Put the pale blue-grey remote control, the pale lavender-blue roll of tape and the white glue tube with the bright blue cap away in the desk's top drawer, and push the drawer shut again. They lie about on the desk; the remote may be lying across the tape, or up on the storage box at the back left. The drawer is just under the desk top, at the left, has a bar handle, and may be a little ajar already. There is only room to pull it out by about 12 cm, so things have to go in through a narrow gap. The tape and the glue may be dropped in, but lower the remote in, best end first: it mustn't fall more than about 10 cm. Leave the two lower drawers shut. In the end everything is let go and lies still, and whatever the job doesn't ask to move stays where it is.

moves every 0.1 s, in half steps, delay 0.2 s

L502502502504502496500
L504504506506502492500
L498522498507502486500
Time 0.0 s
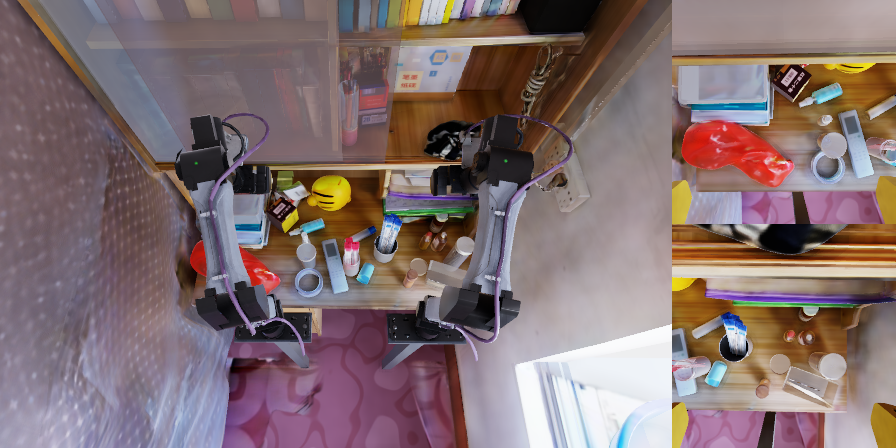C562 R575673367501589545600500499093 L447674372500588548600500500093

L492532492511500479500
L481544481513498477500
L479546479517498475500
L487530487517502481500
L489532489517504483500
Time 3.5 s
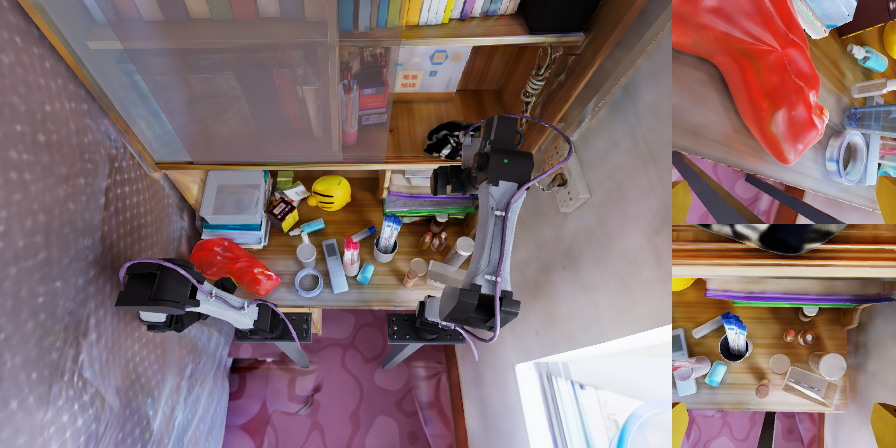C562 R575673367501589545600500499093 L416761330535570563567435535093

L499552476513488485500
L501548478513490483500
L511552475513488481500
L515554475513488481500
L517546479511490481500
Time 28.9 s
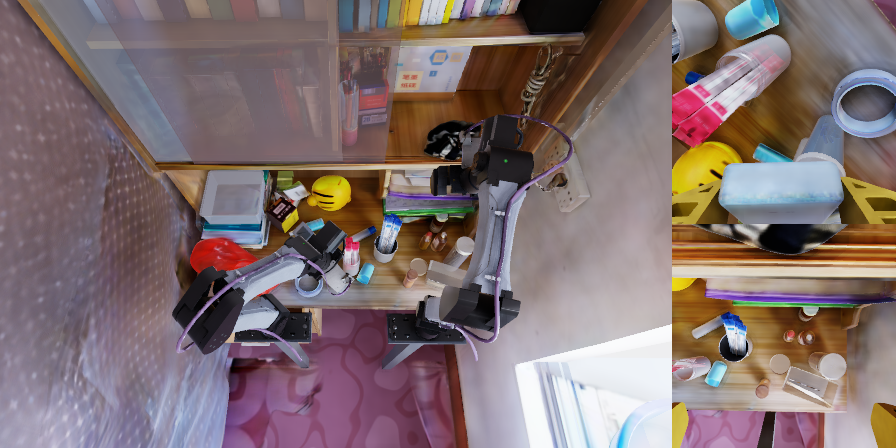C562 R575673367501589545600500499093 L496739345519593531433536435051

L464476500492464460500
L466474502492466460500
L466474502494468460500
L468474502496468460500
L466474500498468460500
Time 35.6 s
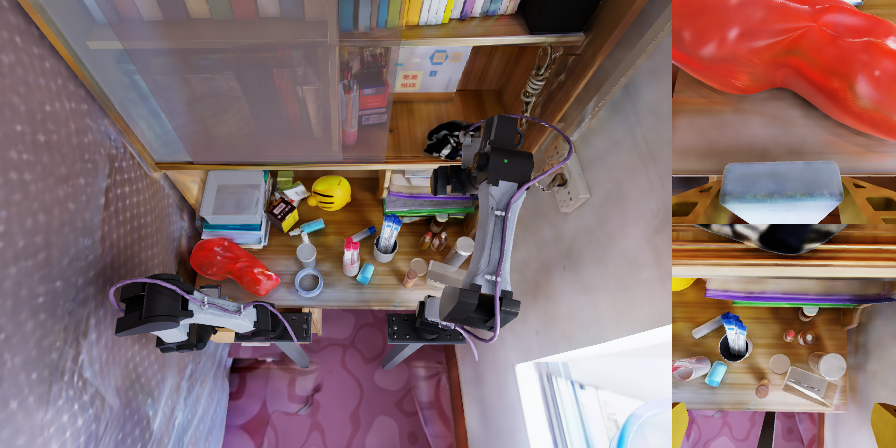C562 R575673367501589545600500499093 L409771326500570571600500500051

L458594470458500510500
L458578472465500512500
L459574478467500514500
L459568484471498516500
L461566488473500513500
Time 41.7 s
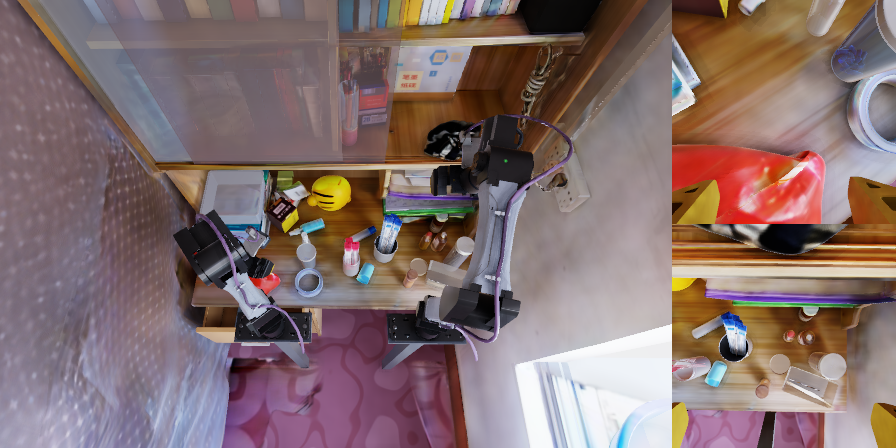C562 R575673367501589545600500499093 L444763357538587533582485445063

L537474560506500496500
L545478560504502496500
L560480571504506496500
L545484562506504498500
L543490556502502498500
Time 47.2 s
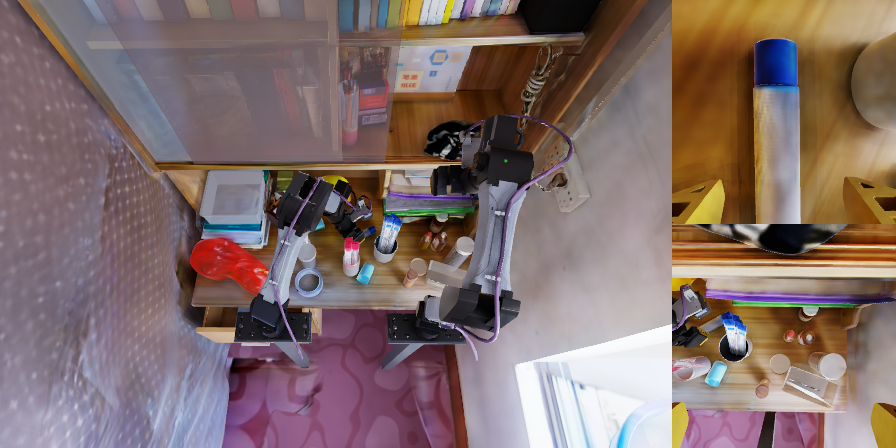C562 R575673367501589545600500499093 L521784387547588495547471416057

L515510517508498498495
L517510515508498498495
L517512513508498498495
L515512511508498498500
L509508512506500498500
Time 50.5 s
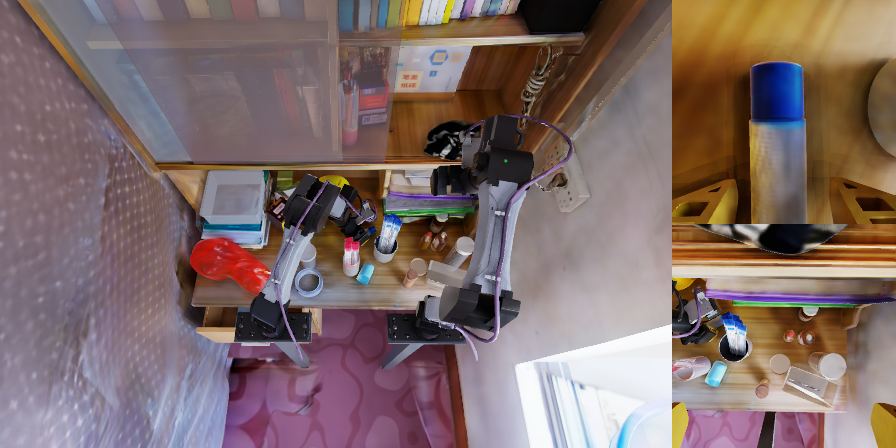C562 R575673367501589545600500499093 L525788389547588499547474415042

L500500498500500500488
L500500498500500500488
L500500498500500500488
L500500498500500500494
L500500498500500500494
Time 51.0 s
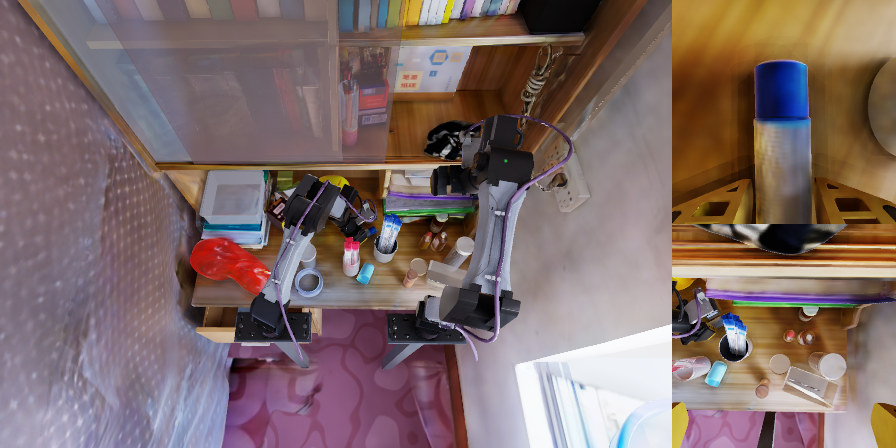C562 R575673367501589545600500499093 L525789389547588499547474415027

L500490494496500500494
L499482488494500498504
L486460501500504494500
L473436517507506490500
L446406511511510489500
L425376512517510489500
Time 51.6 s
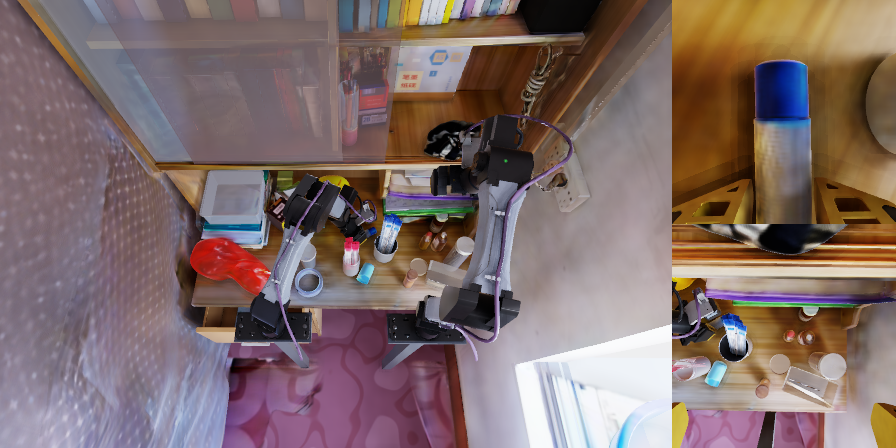C562 R575673367501589545600500499093 L524789388547588498546473415027

L422352496522510491500
L429348478520512491500
L433358451514516493500
L430372434506518496500
L432398431500518498500
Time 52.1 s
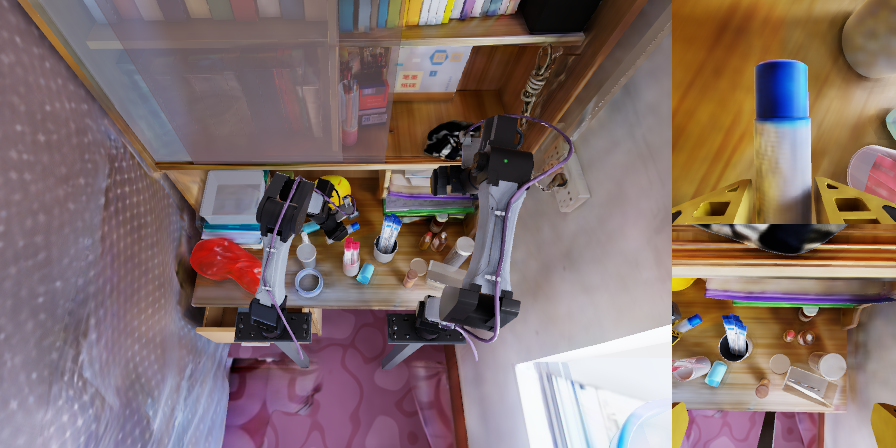C562 R575673367501589545600500499093 L507771384547588503545479413027

L436418433498518498500
L443434435496518498500
L444450427494520498500
L446458425494520498500
L448464423494520500500
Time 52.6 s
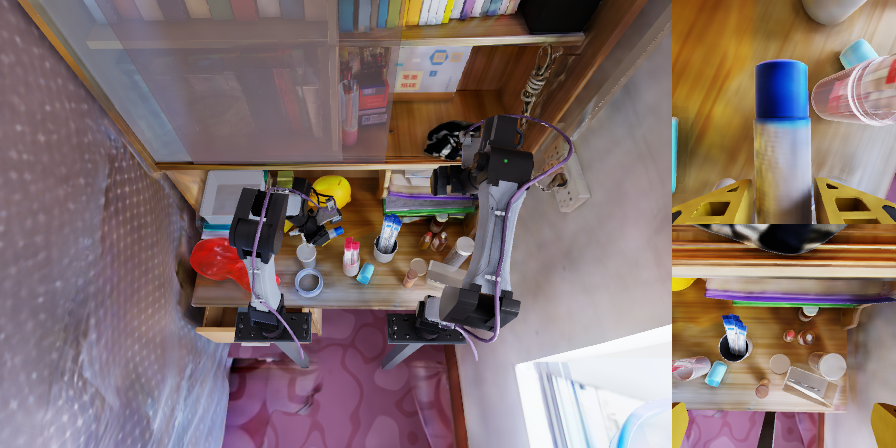C562 R575673367501589545600500499093 L492757373545589500540480410027

L450474421494522500500
L450484421494522502500
L448492421494522504500
L444502423494522508500
L442508429496522508500
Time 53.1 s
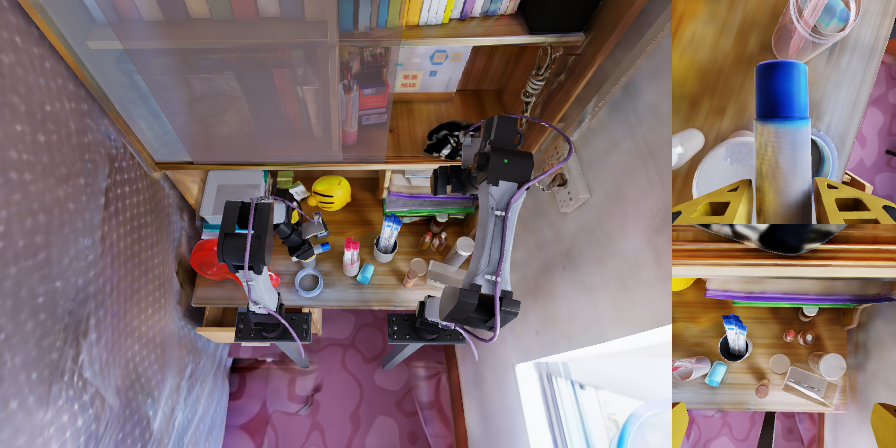C562 R575673367501589545600500499093 L482755359543590492532476408027

L442514433497524510500
L443524437497524510500
L443532441497524512500
L443540445495522512500
L456532464497518510500
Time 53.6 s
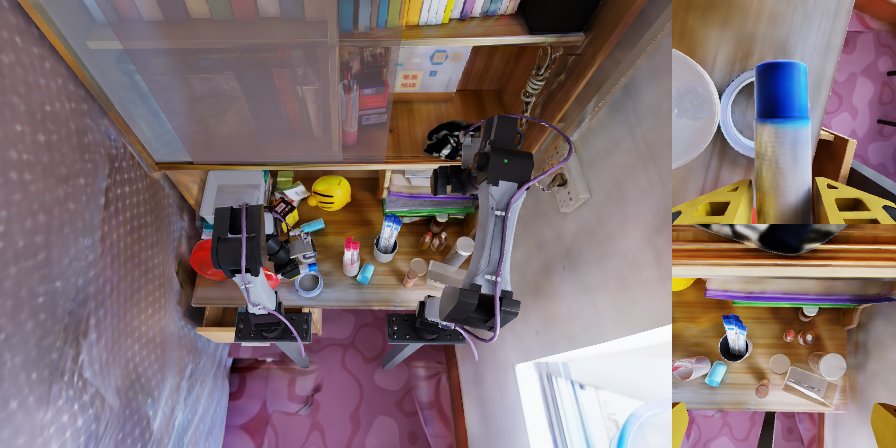C562 R575673367501589545600500499093 L471761345537591483524473407027

L454536470499518512500
L450540471501520512500
L444550461497520514500
L454540468497518512500
L451540473501518514500
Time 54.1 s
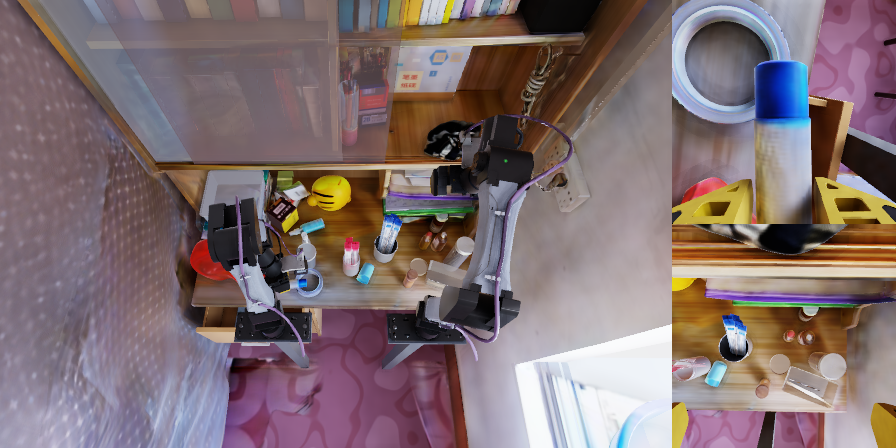C562 R575673367501589545600500499093 L462770336530593477518471406027

L447542475505518516500
L442546469503516518500
L449540473503518516500
L465528478503516510500
L479518477502514506500
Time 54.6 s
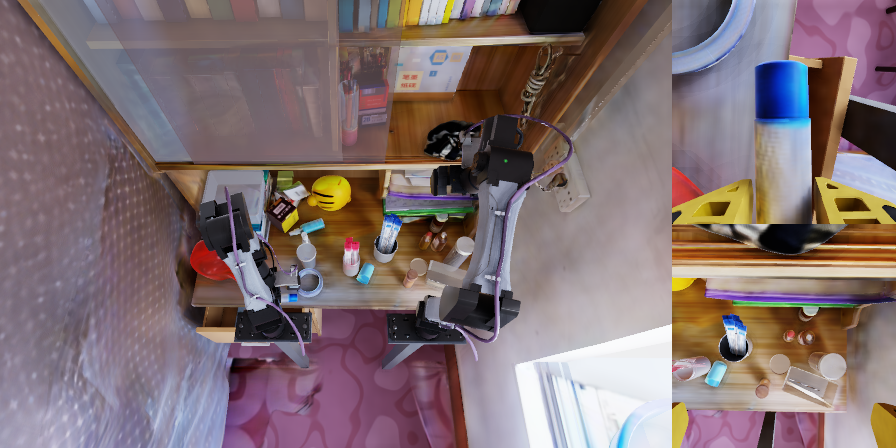C562 R575673367501589545600500499093 L454779328521594474515470406027

L491510474500510502500
L496506470496508500500
L499502472494506498500
L499502476496506498500
L499502474496506498500
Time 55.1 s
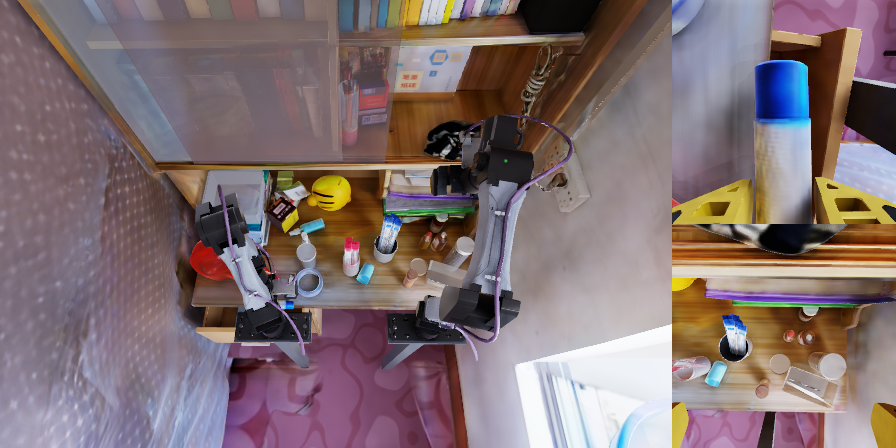C562 R575673367501589545600500499093 L451783325517595475511473404027

L501500472494506498500
L501500472492506498500
L499498480494504498500
L499498482494504498500
L499496484494504500500
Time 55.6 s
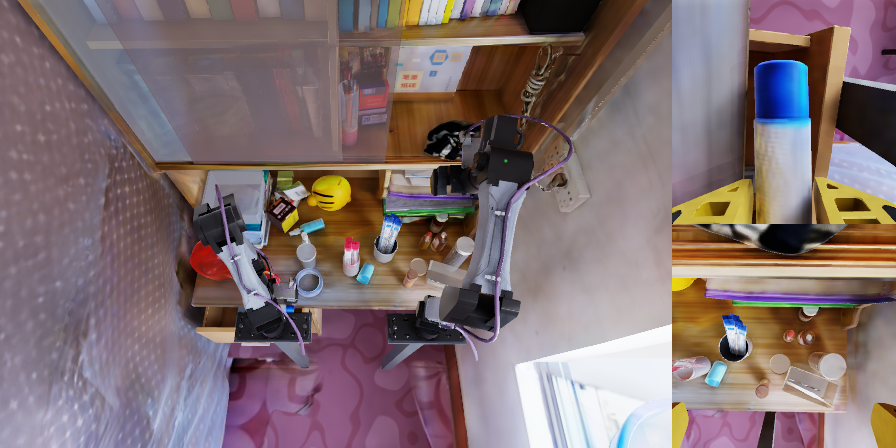C562 R575673367501589545600500499093 L452784322518595474509473404027

L501494484494504498500
L501494484494502498500
L501494484492502498500
L501494486492502498500
L501494486494502498500
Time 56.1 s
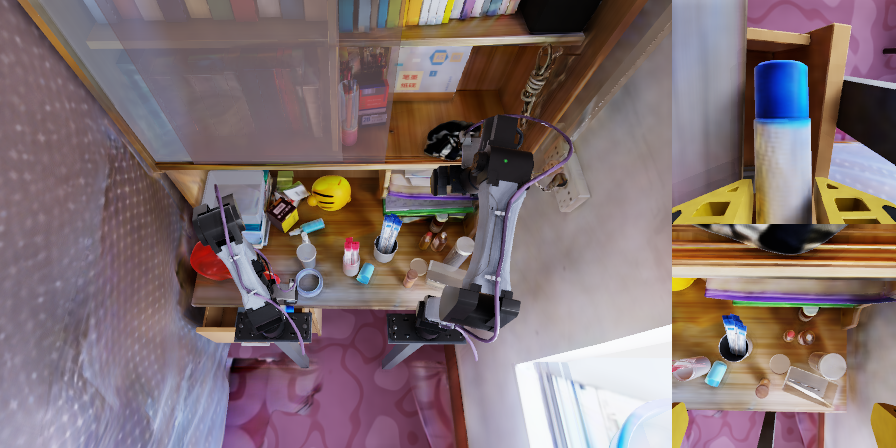C562 R575673367501589545600500499093 L451785322518595475508473404027

L503494488494502498500
L503494490
L504496492
L502496496
hold
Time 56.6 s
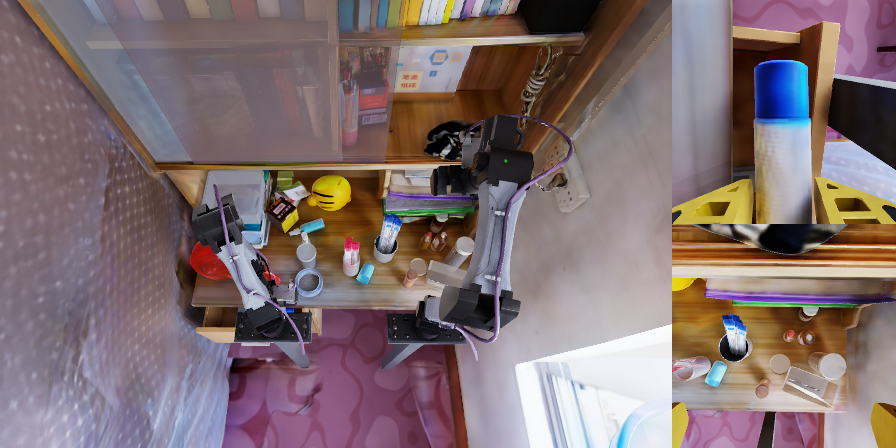C562 R575673367501589545600500499093 L452784320518594472507471405027

hold
L498500504
L498500504
L498500504
L498500504
L498500504
L498500504
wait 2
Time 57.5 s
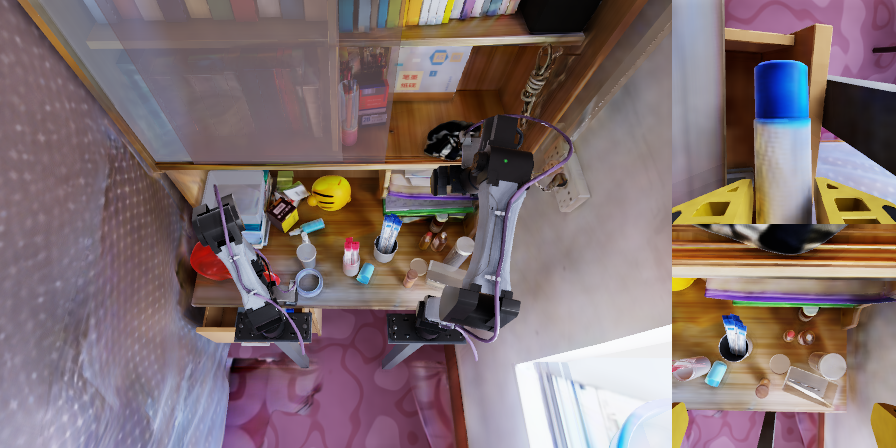C562 R575673367501589545600500499093 L452784320518594471507470405027

hold
L500500502500500500521
L500500502500500500521
L500500502500500500514
hold
hold
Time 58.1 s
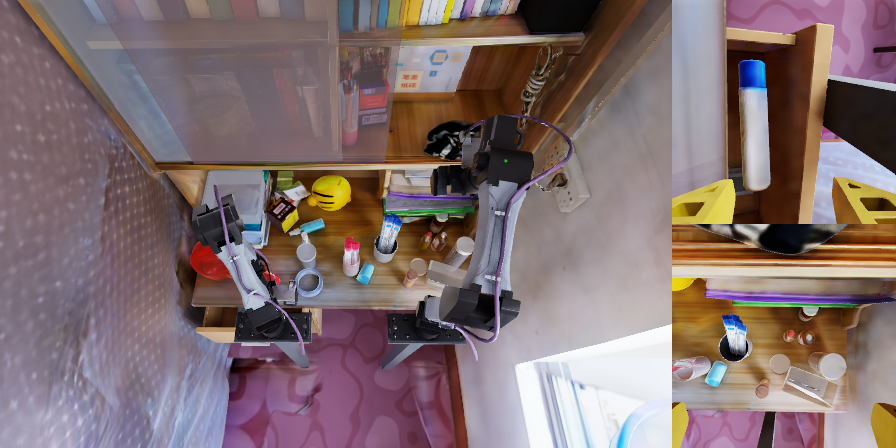C562 R575673367501589545600500499093 L452784320518594472507470405047

hold
L502492498
L504486496498498498500
L520478507498502496500
L541472514496506494500
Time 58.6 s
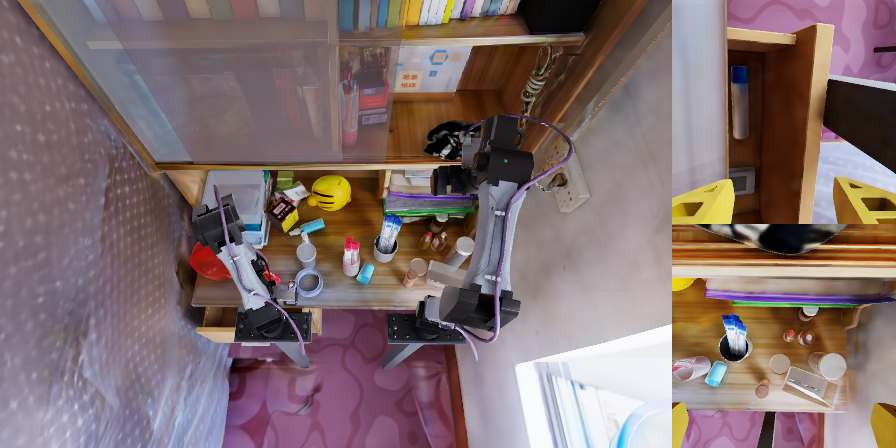C562 R575673367501589545600500499093 L452783320518594472507470405048

L562472531501508488500
L574474544509502482500
L569480550513494479500
L567482557519488471500
L565480557522486465500
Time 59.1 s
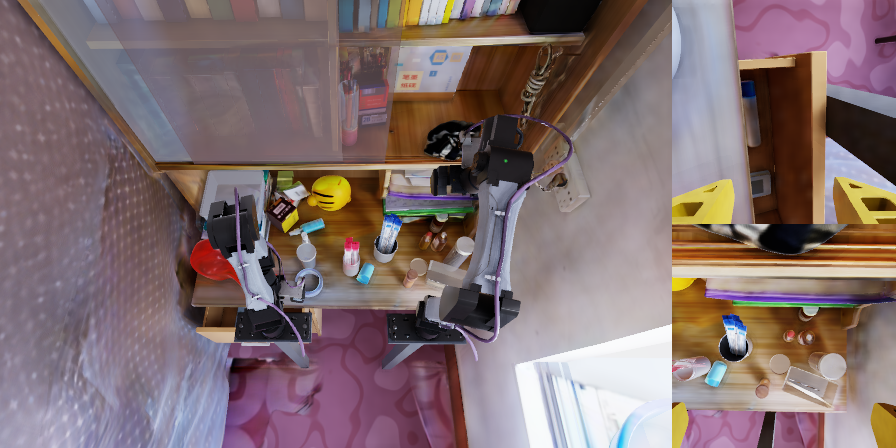C562 R575673367501589545600500499093 L459779324517595472496472404048

L563480557528486460500
L563480561532486458500
L559488565538488458500
L554494567540490460500
L544496568538492466500
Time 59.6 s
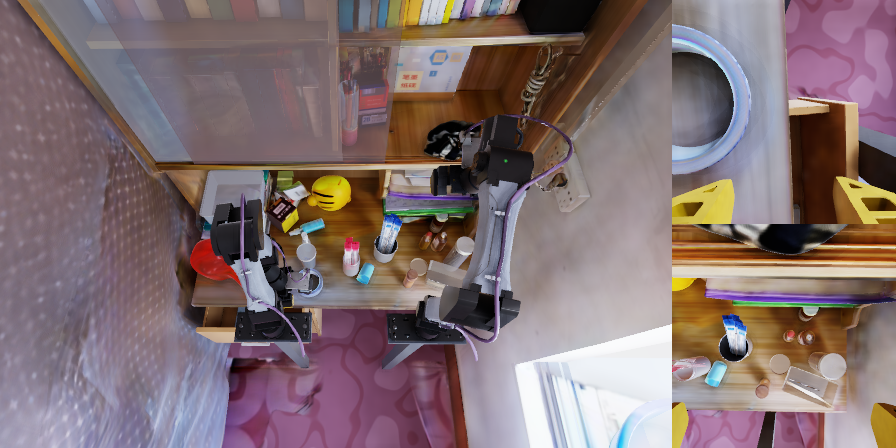C562 R575673367501589545600500499093 L468775331534593484496485401048

L535506550529494472500
L528514531517494479500
L523518515509494482500
L519516513509496485500
L517514515509496485500
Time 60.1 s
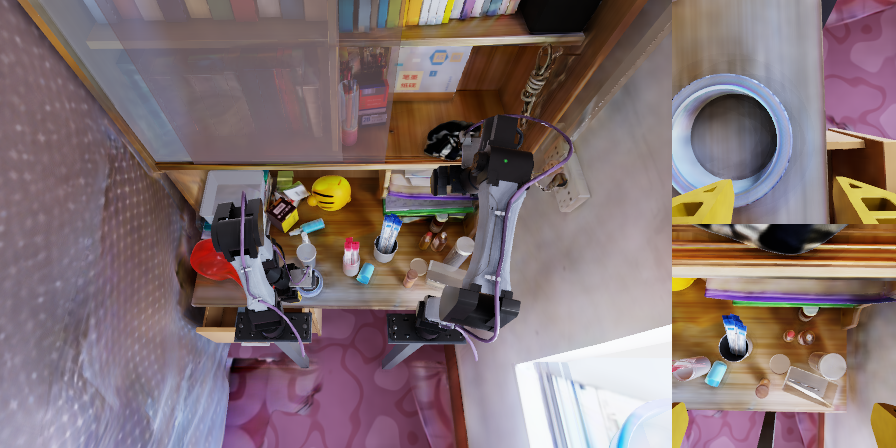C562 R575673367501589545600500499093 L474776335546589495497496400048

L517512513509496487500
L517514511507496488500
L517512511507496488500
L515508513507496488500
L513502515509496489500
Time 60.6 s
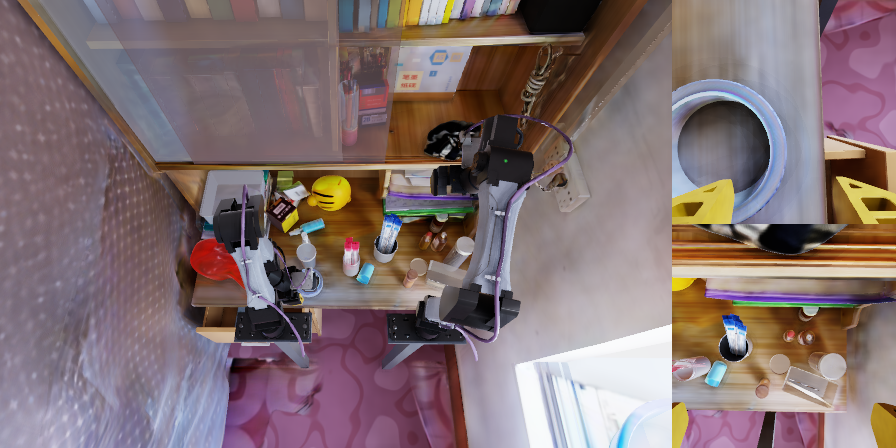C562 R575673367501589545600500499093 L475779334548587495497496400048

L513500517509496489500
L513500515507496490500
L511500515507496490500
L509500514506496492500
L507500512506496496500
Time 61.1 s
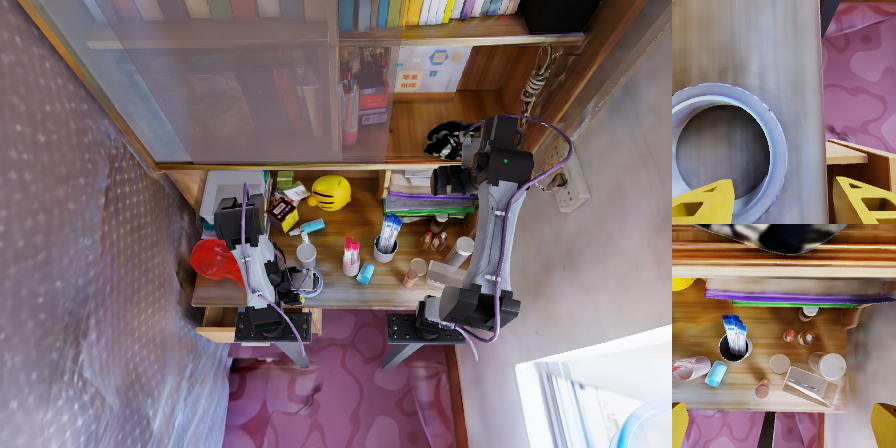C562 R575673367501589545600500499093 L476779335551586496498497400048

L504500508
hold
hold
hold
L500500496
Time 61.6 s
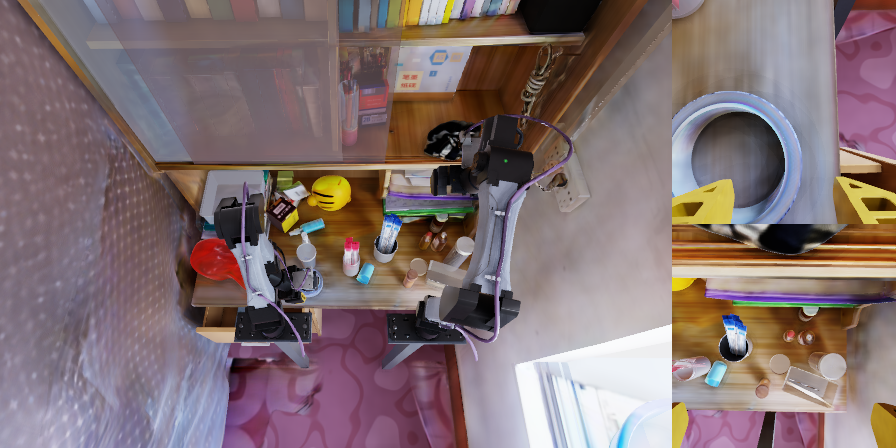C562 R575673367501589545600500499093 L477779336553585500499501400048

L500500496
hold
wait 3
L506516498
L514530495
L518536495
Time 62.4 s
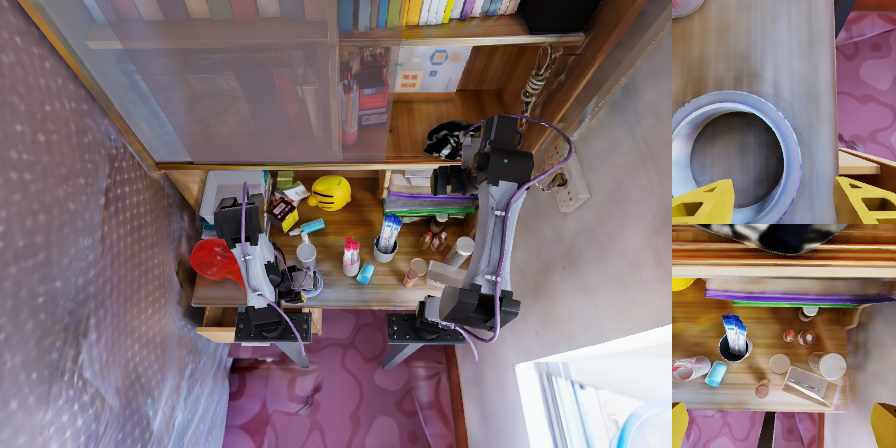C562 R575673367501589545600500499093 L477780336553585500500500400048

L516532505
L511524519508498500500
L509520522510498499500
L509518522508498500500
L511516521508500500500
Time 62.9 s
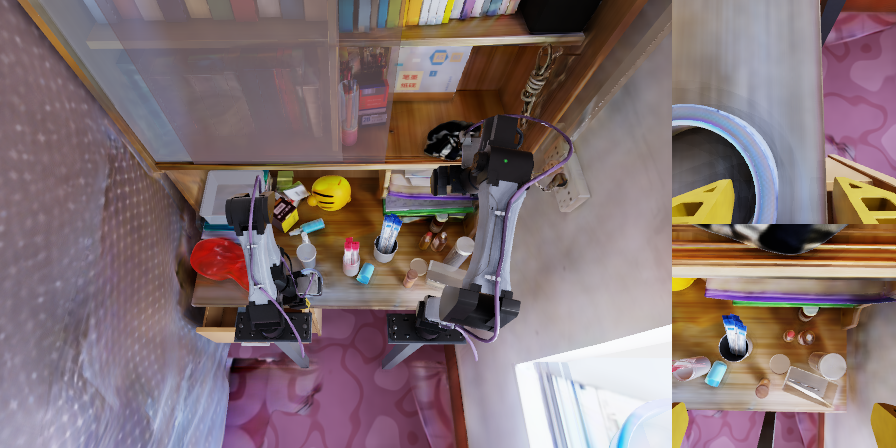C562 R575673367501589545600500499093 L480786333552585496499496400048

L511516521508500500500
L511516521508498500500
L507512524508498500500
L505508526508498500500
L503504526508498500500
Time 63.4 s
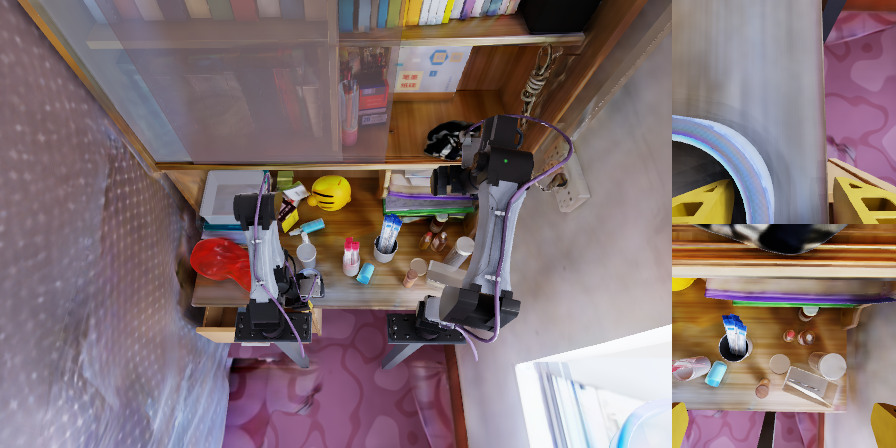C562 R575673367501589545600500499093 L481789332552585496499496400048

L503504522508500500500
L503504520508500498500
L501502518506500498500
L501502516
L503500512
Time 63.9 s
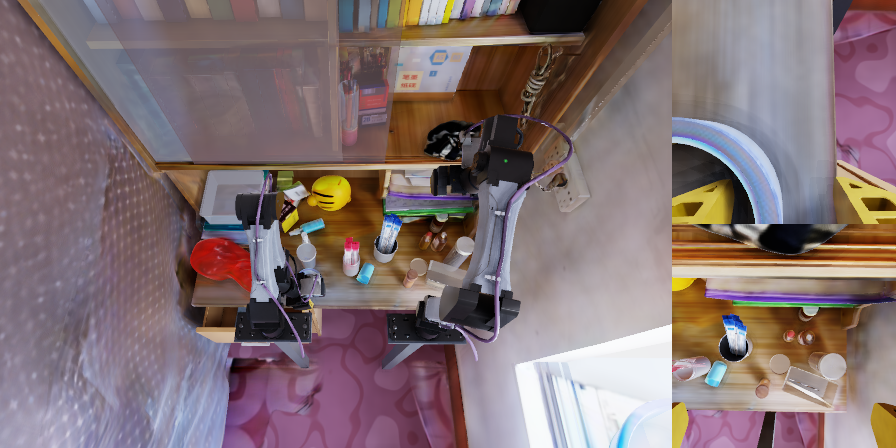C562 R575673367501589545600500499093 L482789333552585498500497400048

L502500506
hold
hold
hold
hold
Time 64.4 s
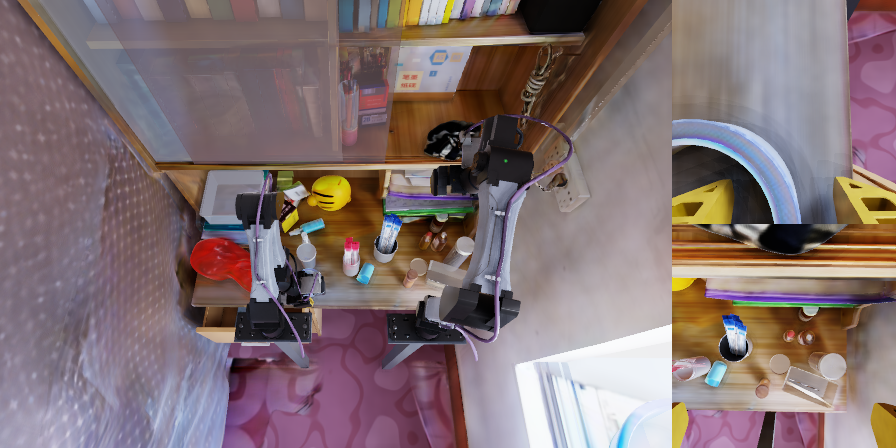C562 R575673367501589545600500499093 L482789335553585499500499400048

hold
L500500498500502500494
L500500498500502502494
L500500498500502502488
L498500498500500500488
L498500498500500500488
L498500498500500502488
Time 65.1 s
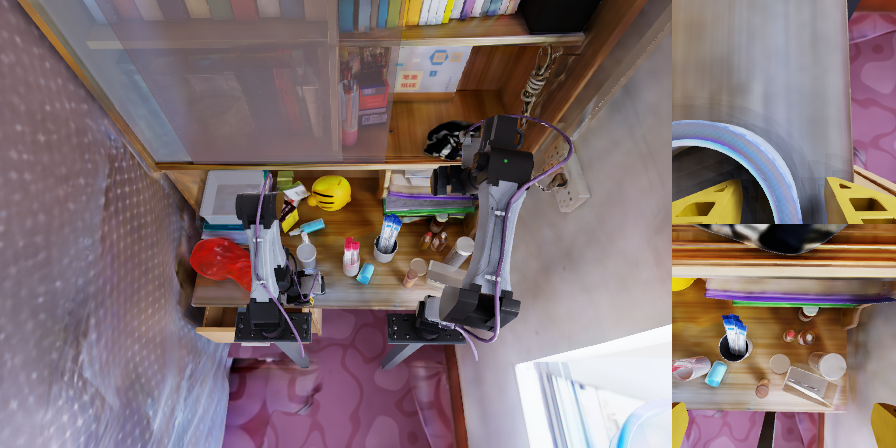C562 R575673367501589545600500499093 L482789335553585499500499400036

L500500498500502502488
L500500498500500500488
L498500498500500500489
L498500498500500502490
L500500498500500502494
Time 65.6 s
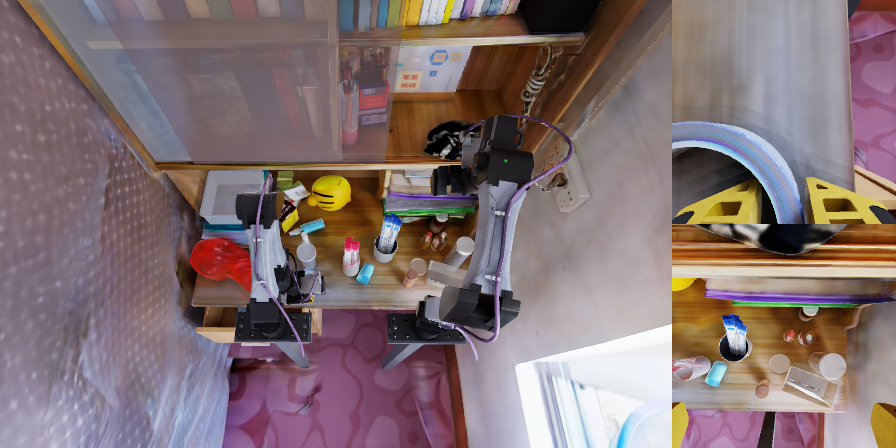C562 R575673367501589545600500499093 L482789335553585500500500400018

L500500496500500500494
L499492488498500500494
L501484480496500500504
L506464454482496493500
L509448435471492485500
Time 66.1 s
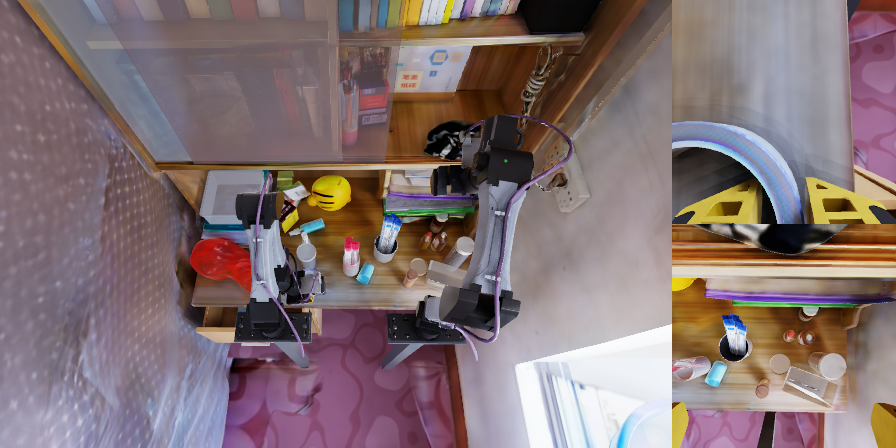C562 R575673367501589545600500499093 L482789335553585500500500400018

L509438437461486478500
L507436442454480472500
L503434452450476471500
L502432464450476469500
L501432476452476466500
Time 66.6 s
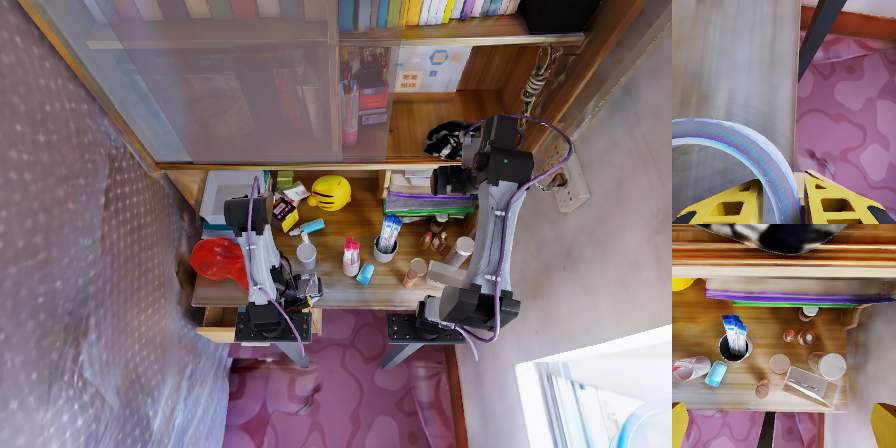C562 R575673367501589545600500499093 L482782327559580491507484402017

L499430484454476464500
L497428488454474462500
L497426490452474460500
L496424494452474460500
L496424494450474459500
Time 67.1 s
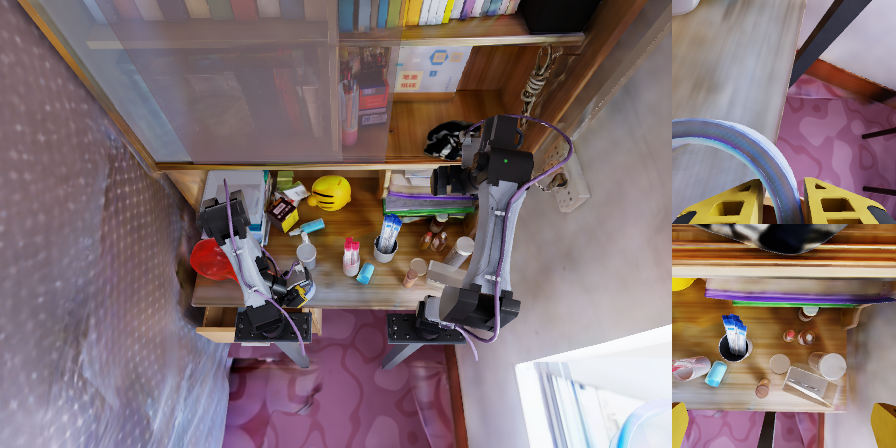C562 R575673367501589545600500499093 L477774329572568488521462410017

L494420494450472457500
L492418494450470457500
L492414494450468455500
L490412497450468455500
L488412499452468454500
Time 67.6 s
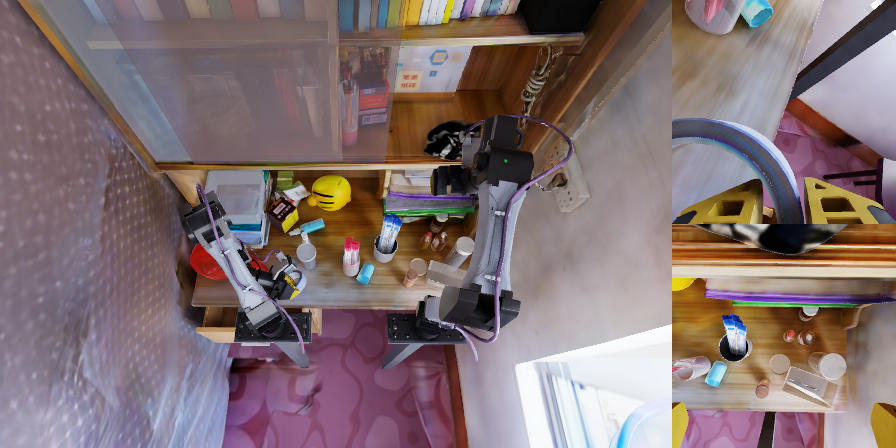C562 R575673367501589545600500499093 L471767333584553491528441424017

L484412501452468454500
L482416503454466454500
L480418505453466452500
L478420505451466450500
L474422507451466450500
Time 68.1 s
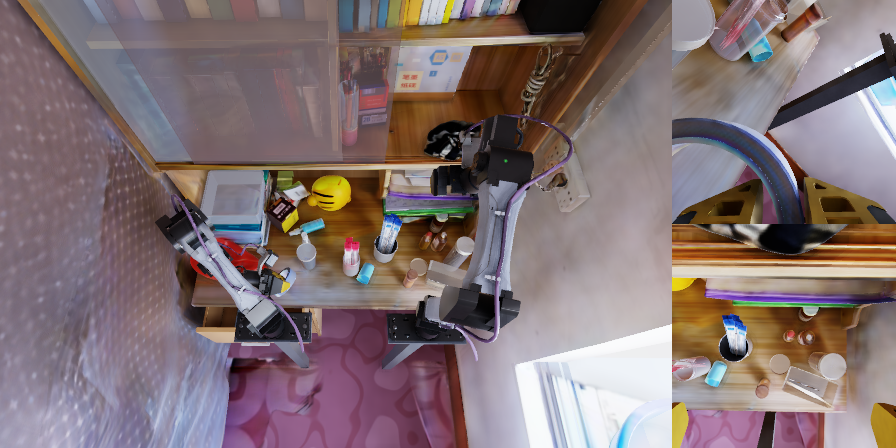C562 R575673367501589545600500499093 L465759336593536502531424443017

L470424508451464450500
L468426510451464450500
L466430510451464448500
L465434512451464448500
L463436512451464448500
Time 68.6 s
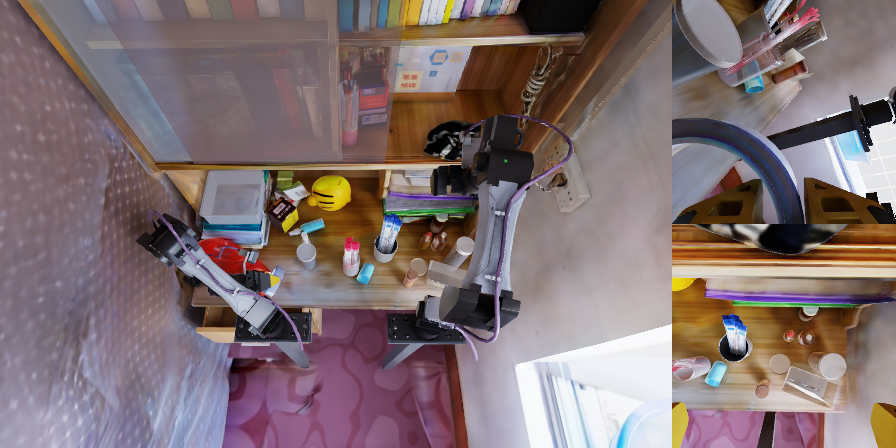C562 R575673367501589545600500499093 L457754339596521519526410464017

L459438512453464448500
L455442512453464446500
L452448510453464446500
L452452510455464446500
L452454510455464446500
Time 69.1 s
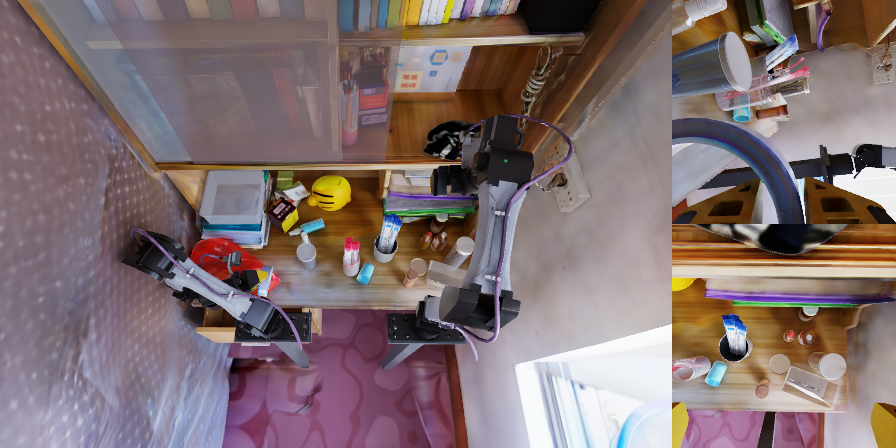C562 R575673367501589545600500499093 L449751341591509540515402488017

L450460509457466444500
L448464507457466444500
L448468505459466446500
L448470503459464446500
L448476499459466446500
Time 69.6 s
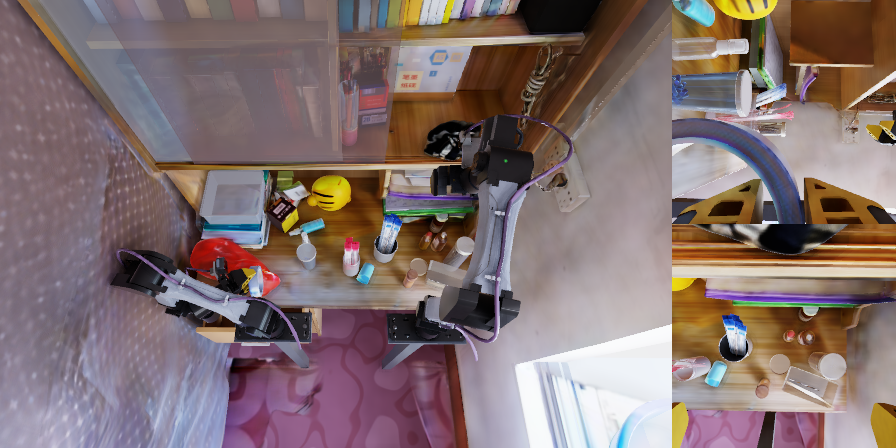C562 R575673367501589545600500499093 L439750342580503560498400508017

L450482497461466444500
L452488493461466446500
L453492488461466446500
L457500482463468450500
L459510478464468454500
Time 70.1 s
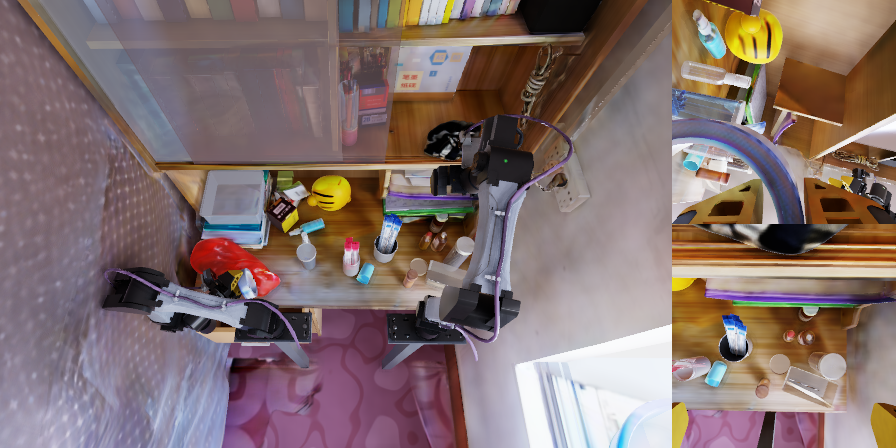C562 R575673367501589545600500499093 L430751342564503577474406524017

L465522474464470456500
L466530470464470458500
L474536465464470458500
L480542461464470456500
L492544458464470454500
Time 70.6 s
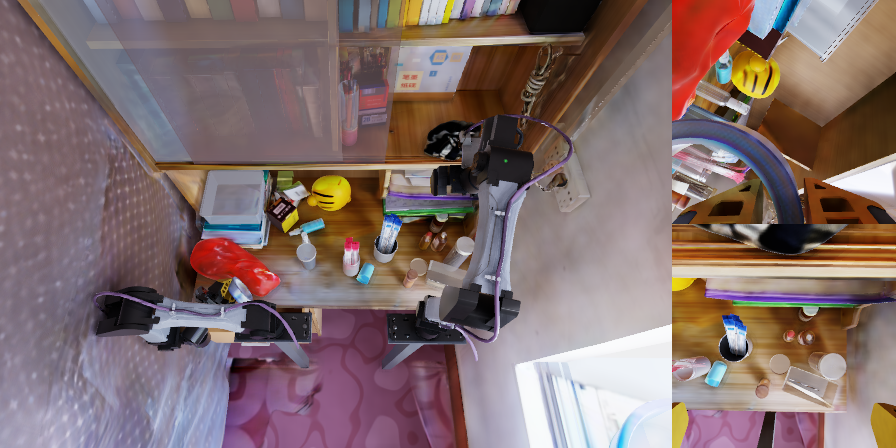C562 R575673367501589545600500499093 L421757337546509588452419534017

L500546458464470454500
L512546457461472452500
L518548457462472454500
L520548457462472456500
L518550457462472458500
